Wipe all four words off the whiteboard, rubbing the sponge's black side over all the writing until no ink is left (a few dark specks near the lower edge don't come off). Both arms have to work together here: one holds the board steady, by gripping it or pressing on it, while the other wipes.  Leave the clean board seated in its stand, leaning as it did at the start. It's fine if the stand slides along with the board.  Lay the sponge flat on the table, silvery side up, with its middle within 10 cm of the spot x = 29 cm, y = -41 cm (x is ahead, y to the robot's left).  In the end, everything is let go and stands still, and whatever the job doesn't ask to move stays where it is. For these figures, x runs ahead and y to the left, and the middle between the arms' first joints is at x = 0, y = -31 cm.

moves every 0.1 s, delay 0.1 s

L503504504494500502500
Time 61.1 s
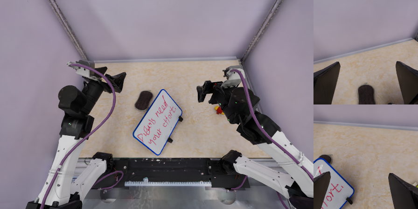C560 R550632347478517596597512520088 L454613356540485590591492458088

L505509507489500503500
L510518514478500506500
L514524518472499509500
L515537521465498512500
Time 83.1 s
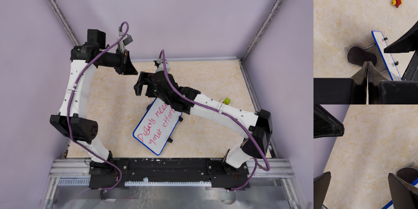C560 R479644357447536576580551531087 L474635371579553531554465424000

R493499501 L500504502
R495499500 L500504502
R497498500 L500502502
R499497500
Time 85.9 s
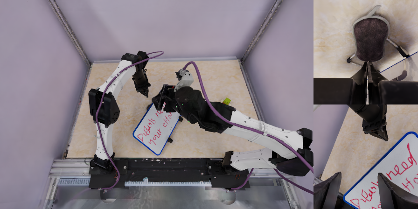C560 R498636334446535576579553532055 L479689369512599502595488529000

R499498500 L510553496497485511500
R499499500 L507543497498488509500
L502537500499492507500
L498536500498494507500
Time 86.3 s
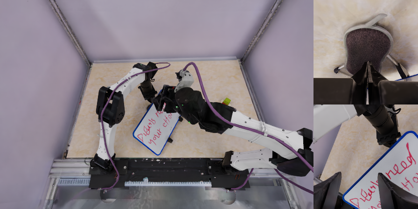C560 R498636334446535577579553532055 L485703367505600500592496540000

L494535499498496506500
L492533499497497506500
L492527498497498506500
L492521498497498506500
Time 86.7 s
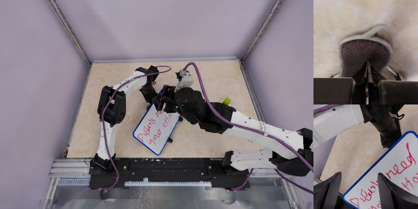C560 R498636334446535577579553532055 L486709367504600501591496542000

L489517499497498506500
L485515500496498506500
L479515505496498506500
L472515511496498506500
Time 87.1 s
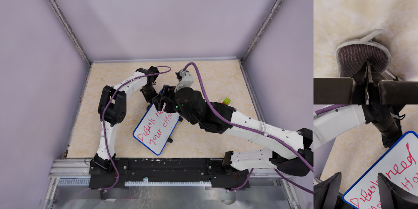C560 R498636334446535577579553532055 L486710368505600502590495542000

L465514518496499506500
L459512525496499506500
L456510526496500506500
L456510524496501506500
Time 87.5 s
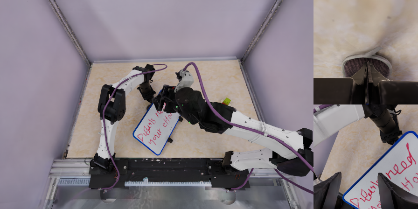C560 R498636334446535577579553532055 L481712375505600503589494544000

L459509516494502506500
L462509513494502506500
L468509506493502506500
L473509501493502506500
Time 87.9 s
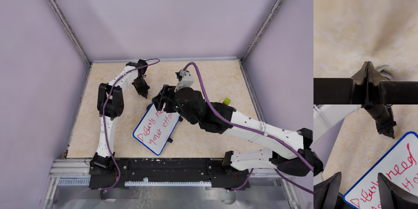C560 R498636334446534577579553532055 L472712384505600505589493545000

L479504495493502506500
L483499493493502506500
L485490492493501506526
L485484492494501506526
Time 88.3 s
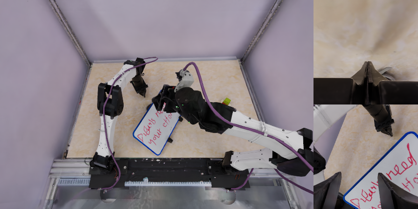C560 R498636334446534577579553532055 L470711386505600505590494543002

L488487486493501506540
L490493479492502506540
L495498469492503506540
L500499464494504506540
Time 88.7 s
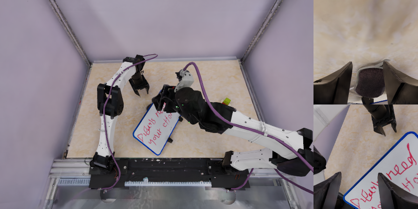C560 R498636334446534577579553532055 L470707385504600503590495543056

L504497463496505505523
L508490472500505503513
L506488485503504502500
L501490491503502502500
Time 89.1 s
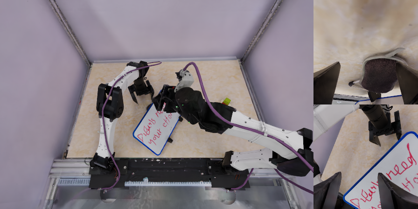C560 R498636334446534577579553532055 L473709374502600496592500538087

L496493494501500503500
L494495495500500503500
L494495496500499503500
L493494496500499503500
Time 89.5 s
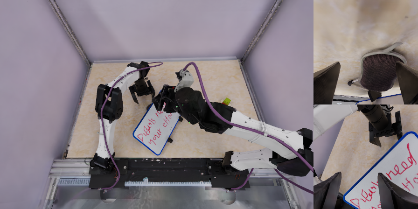C560 R498636334446534577579553532055 L474708373502600498593499537087

L493494496500499504500
L493493496500499504500
L494493496500499503500
L495494497
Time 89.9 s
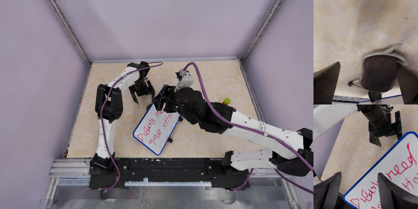C560 R498636334446534577579553532055 L473708374501600499593499537087

L497497496
L497500495
L498503496497500501500
L499503497
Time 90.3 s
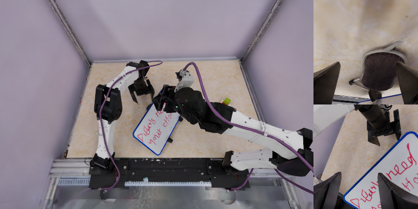C560 R498636334446534577579553532055 L472706373500600500593500538087

L500502498
L501502500
L501502501
L501502502
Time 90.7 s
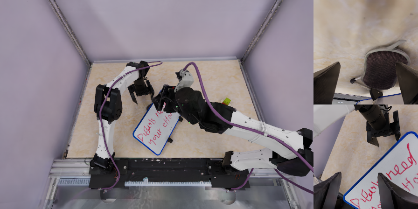C560 R498636334446534577579553532055 L472706372499600499593501538087

L501503502
L501502502
L501502502
L501502502
L501503501
L501503500
L500504500
L500504500
L500503500
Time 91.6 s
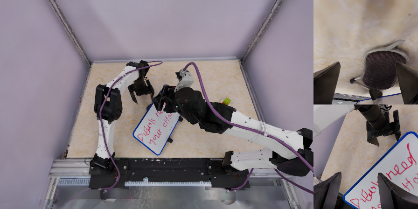C560 R498636334446534577579553532055 L472706373500600499593501538087

hold
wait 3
L504499496499502498500
L507498492497504496500
L514498483492507492500
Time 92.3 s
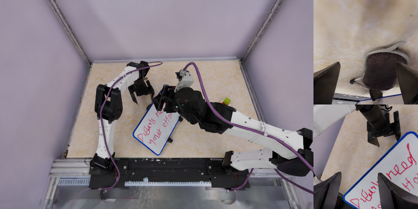C560 R498636334446534577579553532055 L472706372500600498593501537087

L520497474489510489500
L525498466486512487500
L528499461484513486500
L526501462485512487500
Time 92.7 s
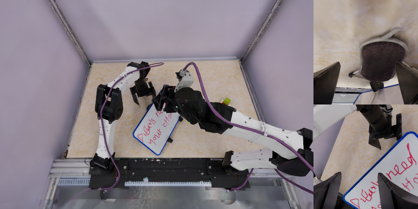C560 R498636334446534577579553532055 L477705368509599491595494531087

L522503463486510489500
L516504468488508492500
L512504473489506494500
L507503480492504496500
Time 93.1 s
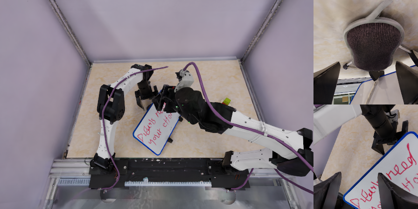C560 R498636334446534577579553532055 L484705361518597481596487523087

L504503484494503498500
L501504486495502500500
L500504487495502500500
L500503487495502500500
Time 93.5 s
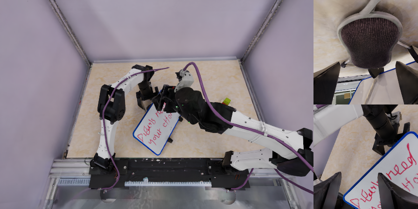C560 R498636334446534577579553532055 L485705359520596479596485522087

L500503487495502500500
L501502489496502500500
L501501492497501500500
L500500496
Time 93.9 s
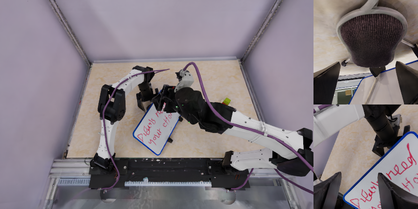C560 R498636334446534577579553532055 L485706357520595476597485521087

hold
hold
hold
hold
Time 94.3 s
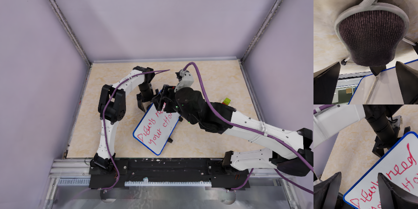C560 R498636334446534577579553532055 L485706356520595474597486521087

L500503499503497493500
L501506497506494486500
L503509499507494484500
L509500512513494483500
L513495526516495486500
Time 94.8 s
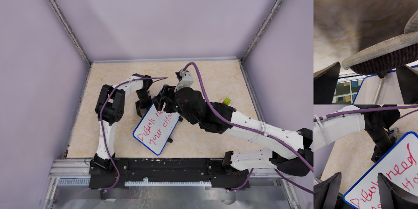C560 R498636334446534577579553532055 L484713348525591468595483524087

L512498524514497490500
L510496520511497493500
L507496518510497495500
L510496519510497495500
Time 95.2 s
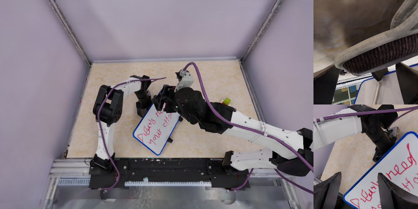C560 R498636334446534577579553532055 L486714349531591472594475525087

L512495520510498496500
L514496521509498498500
L515497522508498500500
L517499522507499505500
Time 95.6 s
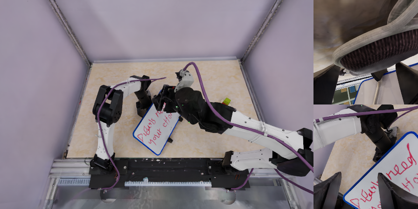C560 R498636334446534577579553532055 L486714350532591474593474525087

L516502519505499510500
L510506513502499515500
L504506507499499518500
L499504506500498514500
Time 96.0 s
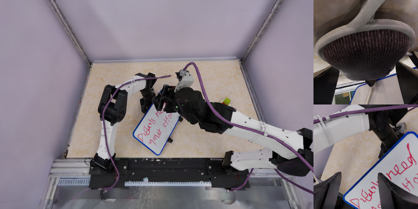C560 R498636334446534577579553532055 L491714354526593476595479523087

L496502506501498509500
L495500505502497505500
L495499506503497503500
L496499506503497503460
